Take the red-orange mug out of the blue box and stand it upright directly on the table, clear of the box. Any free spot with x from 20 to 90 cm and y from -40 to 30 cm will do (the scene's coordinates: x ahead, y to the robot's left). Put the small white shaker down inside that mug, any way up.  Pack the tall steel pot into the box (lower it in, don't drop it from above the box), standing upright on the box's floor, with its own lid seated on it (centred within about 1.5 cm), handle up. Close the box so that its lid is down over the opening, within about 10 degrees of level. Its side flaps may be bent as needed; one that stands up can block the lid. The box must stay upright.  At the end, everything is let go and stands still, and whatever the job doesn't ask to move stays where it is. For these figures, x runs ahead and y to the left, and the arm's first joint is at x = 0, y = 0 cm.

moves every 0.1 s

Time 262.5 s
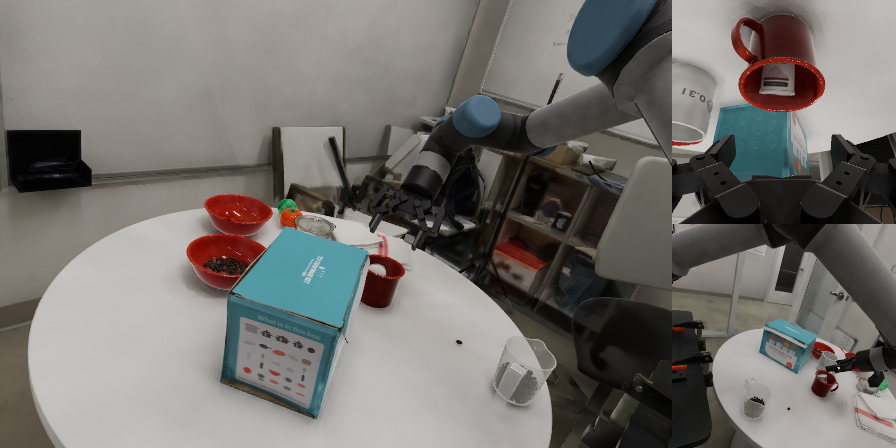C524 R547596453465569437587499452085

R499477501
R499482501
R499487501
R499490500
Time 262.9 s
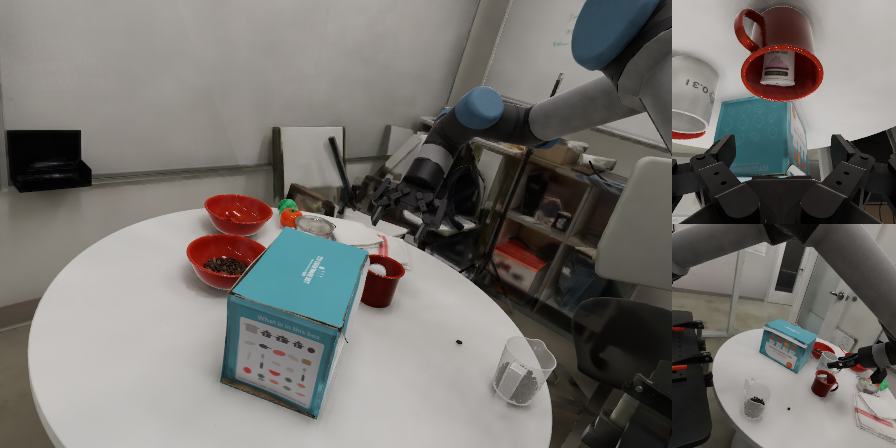C524 R547592453465569436587499452084

R499493500
R499495500
hold
hold
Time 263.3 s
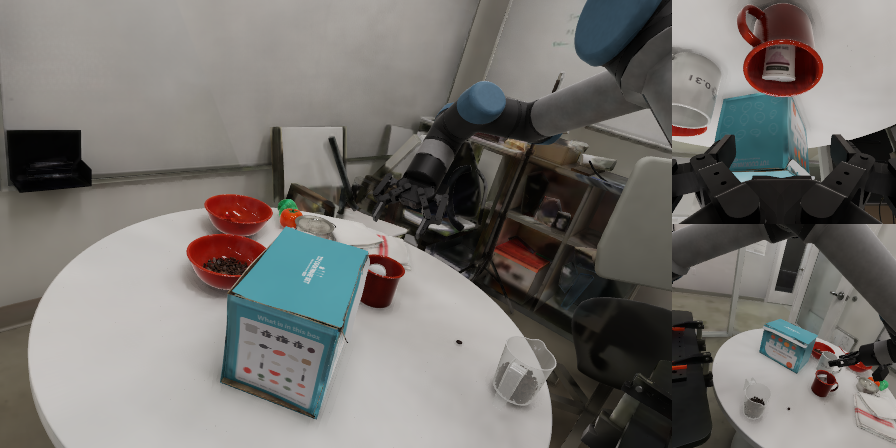C524 R547590453465569437587500452084

R500502499
R500503499
R500503499
R500503499
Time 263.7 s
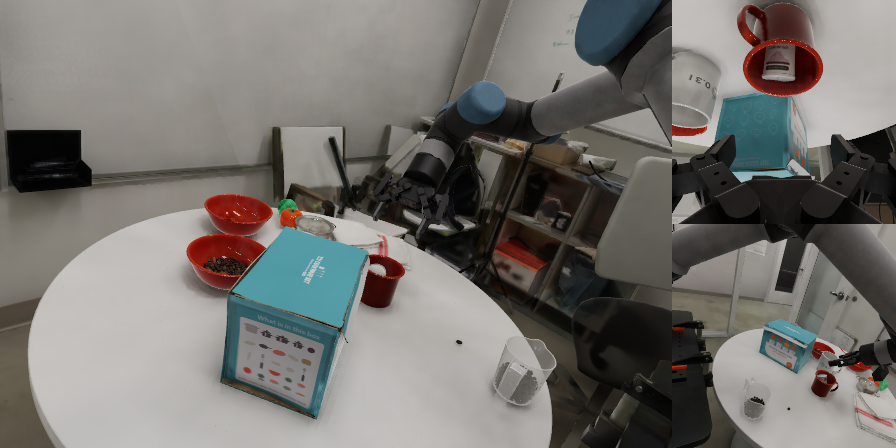C524 R547590453465569437587500452084

R500502499
R500502500
hold
hold
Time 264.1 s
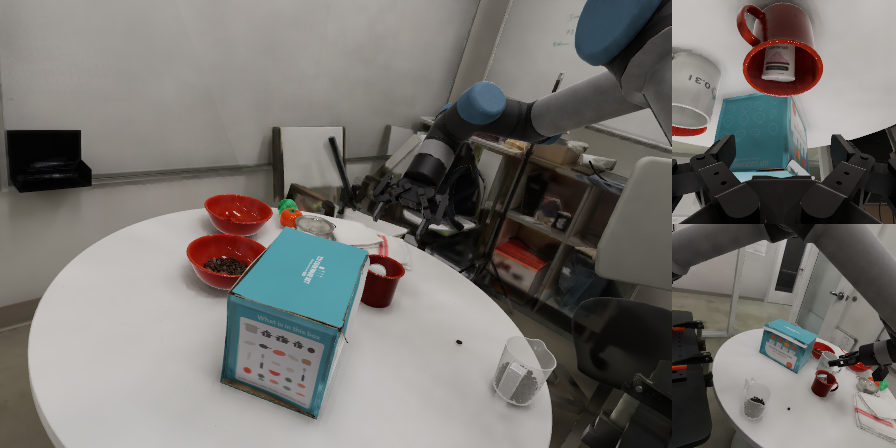C524 R547590453465569437587500452084

hold
hold
hold
hold
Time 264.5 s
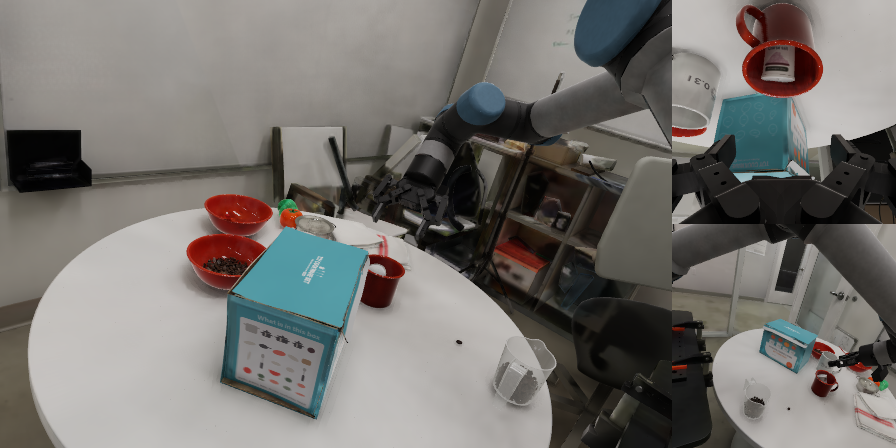C524 R547590453465569437587500452084

done
